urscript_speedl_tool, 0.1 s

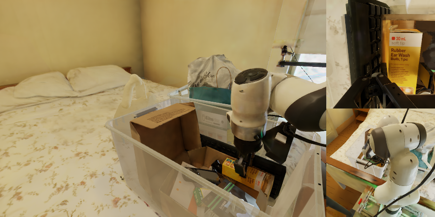R 278 415 413, 21 97 12, -66 23 -72, 52. Camera 449, -1 41 91, 100 2 0

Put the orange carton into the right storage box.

speedl(in_tool([0.000, -0.004, -0.014, -0.02, -0.02, 0.01]), a=5)
rq_move(105)
